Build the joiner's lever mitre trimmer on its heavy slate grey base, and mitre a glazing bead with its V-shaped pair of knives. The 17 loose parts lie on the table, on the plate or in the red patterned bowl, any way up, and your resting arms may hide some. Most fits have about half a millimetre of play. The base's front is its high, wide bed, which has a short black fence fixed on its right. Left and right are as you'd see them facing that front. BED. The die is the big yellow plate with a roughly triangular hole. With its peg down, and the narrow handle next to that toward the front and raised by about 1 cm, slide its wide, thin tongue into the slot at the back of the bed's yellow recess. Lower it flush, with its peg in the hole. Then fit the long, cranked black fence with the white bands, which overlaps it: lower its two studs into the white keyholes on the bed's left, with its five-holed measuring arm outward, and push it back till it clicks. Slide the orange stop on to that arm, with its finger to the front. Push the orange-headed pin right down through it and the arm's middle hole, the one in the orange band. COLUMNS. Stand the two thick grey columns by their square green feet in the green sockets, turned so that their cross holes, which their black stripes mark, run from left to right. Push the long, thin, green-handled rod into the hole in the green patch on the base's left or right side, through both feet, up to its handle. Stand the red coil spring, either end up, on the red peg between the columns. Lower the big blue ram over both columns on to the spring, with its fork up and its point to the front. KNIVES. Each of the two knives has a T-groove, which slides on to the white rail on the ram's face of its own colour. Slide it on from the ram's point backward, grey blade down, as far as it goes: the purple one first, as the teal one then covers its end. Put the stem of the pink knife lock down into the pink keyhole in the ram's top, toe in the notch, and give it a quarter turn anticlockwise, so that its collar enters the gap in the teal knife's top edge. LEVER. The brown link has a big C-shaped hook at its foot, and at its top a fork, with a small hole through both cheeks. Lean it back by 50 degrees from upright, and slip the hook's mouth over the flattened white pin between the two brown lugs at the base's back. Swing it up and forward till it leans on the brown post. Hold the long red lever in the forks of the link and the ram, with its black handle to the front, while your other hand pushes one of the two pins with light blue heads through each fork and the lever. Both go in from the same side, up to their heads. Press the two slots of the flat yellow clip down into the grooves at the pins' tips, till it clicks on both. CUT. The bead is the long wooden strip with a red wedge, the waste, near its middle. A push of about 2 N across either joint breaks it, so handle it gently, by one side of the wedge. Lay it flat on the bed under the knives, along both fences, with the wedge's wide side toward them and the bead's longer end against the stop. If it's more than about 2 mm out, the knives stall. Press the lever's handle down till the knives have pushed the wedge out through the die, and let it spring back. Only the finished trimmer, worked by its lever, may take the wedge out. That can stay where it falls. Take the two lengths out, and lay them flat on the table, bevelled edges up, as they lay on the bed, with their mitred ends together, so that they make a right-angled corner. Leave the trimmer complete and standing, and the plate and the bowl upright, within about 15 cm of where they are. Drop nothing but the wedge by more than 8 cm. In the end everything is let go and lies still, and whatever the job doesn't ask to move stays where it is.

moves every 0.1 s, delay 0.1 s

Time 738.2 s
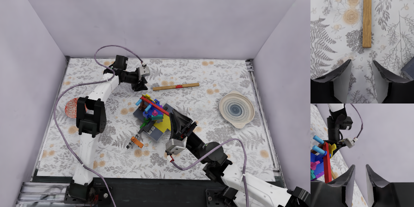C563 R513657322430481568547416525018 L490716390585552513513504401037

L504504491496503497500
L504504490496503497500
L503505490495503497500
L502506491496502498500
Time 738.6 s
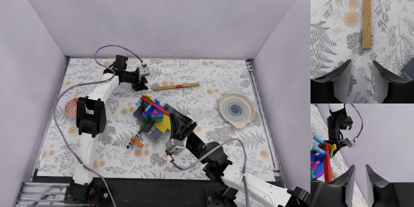C563 R513657322430481568547416525018 L490715390586550512511504401037

L501507492496501499500
L500506495497500500500
L499504497
hold
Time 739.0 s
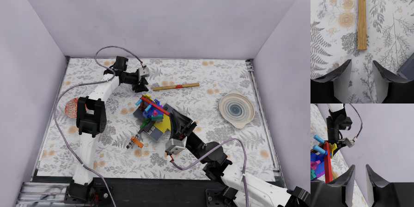C563 R513657322430481569547415525018 L491716388587549509510501400037

hold
hold
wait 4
L504503501500500501492
L508506501500500500492
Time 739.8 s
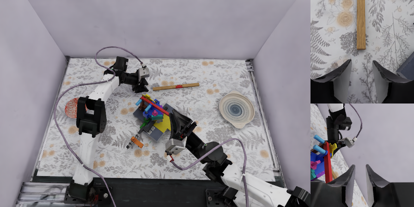C563 R513657322430481569547415525018 L491717388587549509510500400036

L512508502500499500494
L515510503
L517510504
L516509506
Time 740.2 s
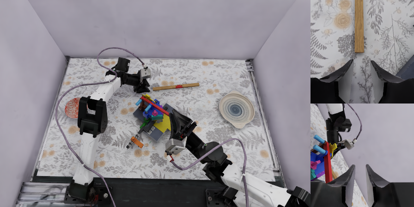C563 R513657322430481569547415525018 L494718387587549508509499400030

L511507507
L509505508
L508502510502498502500
L508500511503498502500
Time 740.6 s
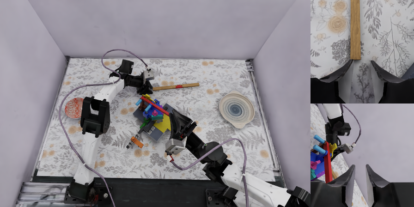C563 R513657322430481569547415525018 L497722386587549506509497400030

L508500511504498502500
L508500508503498502500
L507499508503498501500
L506499509503498501500
